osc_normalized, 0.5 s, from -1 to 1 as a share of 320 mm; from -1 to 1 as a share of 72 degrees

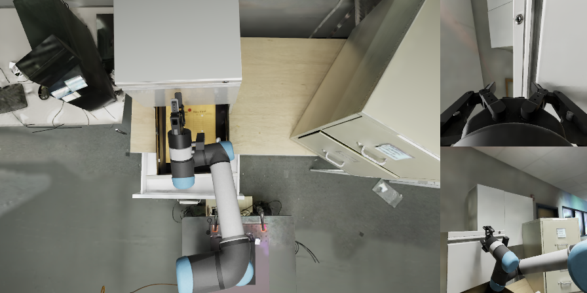R 673 220 659, 91 3 42, 42 1 -91, 85. Camera 473 91 1502, 6 0 -100, -1 -100 0

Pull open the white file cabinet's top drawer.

[0.056, 0.002, 0.025, 0.000, 0.000, 0.000, -1.00]
